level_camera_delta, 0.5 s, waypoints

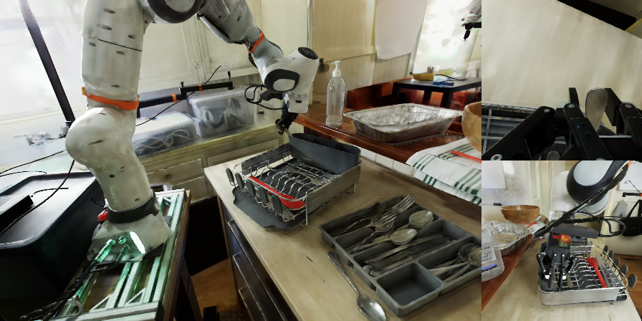R 146 332 953, -18 87 47, 73 -20 65, 28. Camera 507, -5 43 90, 99 11 0

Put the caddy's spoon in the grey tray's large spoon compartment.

R491458507502500501472
